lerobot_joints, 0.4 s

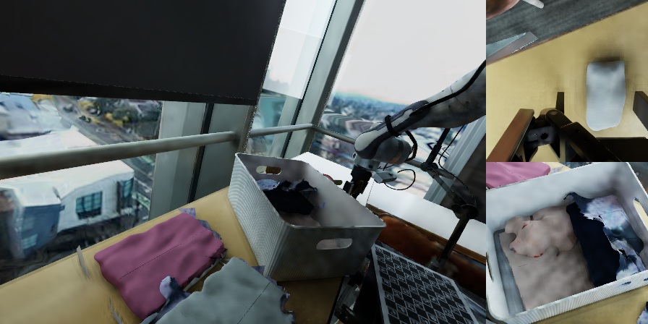R joints -40 51 -3 -90 4 142 -31, 504 -469 17, 0 0 -100, 24 97 1, 70. Camera 376 561 408, 53 -77 -35, -74 -62 25
{"j1.pos": -40.4, "j2.pos": 51.5, "j3.pos": -3.1, "j4.pos": -90.1, "j5.pos": 3.8, "j6.pos": 141.9, "j7.pos": -30.9, "grip.pos": 80}

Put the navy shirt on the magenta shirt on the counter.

{"j1.pos": -40.4, "j2.pos": 50.9, "j3.pos": -3.1, "j4.pos": -90.7, "j5.pos": 3.8, "j6.pos": 141.9, "j7.pos": -30.6, "grip.pos": 79}
